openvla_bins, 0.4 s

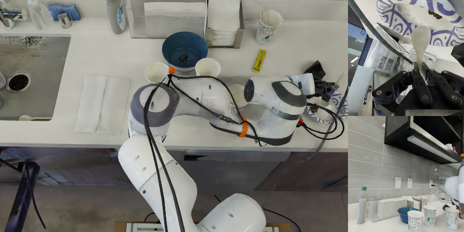R 542 -99 1001, 93 -6 36, -32 -62 71, 10. Camera 954, -1 -45 -89

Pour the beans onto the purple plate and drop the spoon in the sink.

122 122 120 117 113 126 1
